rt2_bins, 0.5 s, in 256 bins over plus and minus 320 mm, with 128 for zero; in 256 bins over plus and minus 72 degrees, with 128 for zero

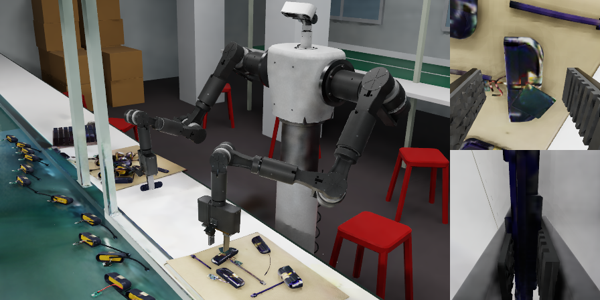R 552 -285 44, -3 11 -99, -18 -98 -10, 11. L 596 287 66, 1 -1 -100, 28 -96 1, 53. Camera 1337 1414 872, -53 -78 -34, -83 56 0

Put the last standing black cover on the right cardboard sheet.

0 102 73 130 118 126 138 255 128 128 128 128 128 128 88
